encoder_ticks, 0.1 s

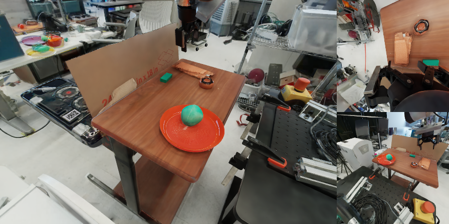R joints 10 40 -17 -93 -15 133 9, 690 -121 128, 0 -37 -93, 4 93 -37, 87. Camera 385 506 347, 40 -65 -65, -82 -56 6
2161,2500,1856,984,1874,3558,2152,87

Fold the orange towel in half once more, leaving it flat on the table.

2154,2485,1872,955,1894,3570,2136,88
